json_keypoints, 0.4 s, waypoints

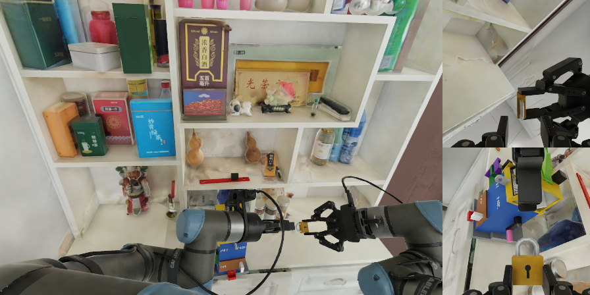R 383 -215 259, 48 66 -58, 78 -1 62, 32. L 368 -137 285, 26 -90 -34, -57 -43 70, 36. Camera -95 108 817, 86 -9 -50, -8 -100 3
{"right": {"points": [326.4, -293.8, 329.5, 363.1, -214.6, 243.1, 403.7, -215.3, 275.4]}, "left": {"points": [335.8, -29.0, 326.0, 351.7, -149.3, 304.6, 383.4, -125.1, 265.4]}}

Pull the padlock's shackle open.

{"right": {"points": [326.5, -293.8, 329.4, 375.6, -214.8, 253.0, 391.5, -215.0, 265.6]}, "left": {"points": [346.4, -66.0, 310.4, 365.2, -183.8, 284.5, 390.0, -164.6, 253.2]}}
